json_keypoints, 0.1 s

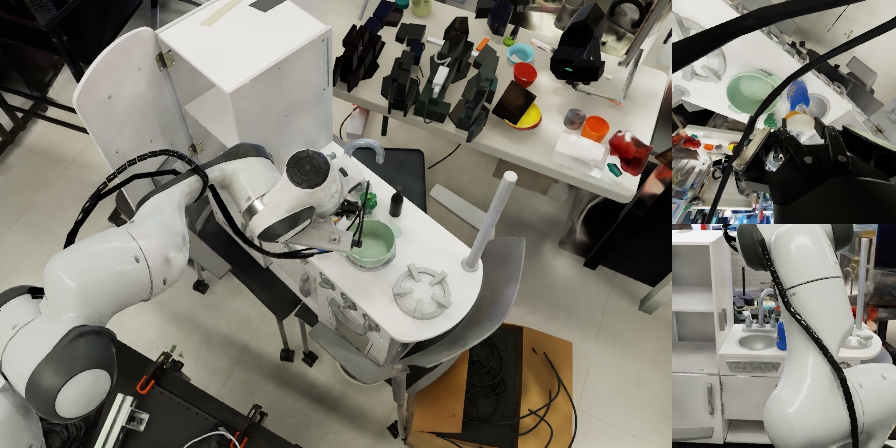R 763 -69 427, 35 11 -93, -35 94 -2, 52. Camera 220 -415 1434, 45 27 -85, 51 -86 0
{"arm": {"points": [721.4, -82.3, 538.4, 775.6, -102.8, 427.3, 750.1, -35.0, 425.9]}}

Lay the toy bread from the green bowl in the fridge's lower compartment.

{"arm": {"points": [692.1, -45.6, 537.5, 739.7, -51.9, 426.3, 732.7, -19.9, 426.3]}}
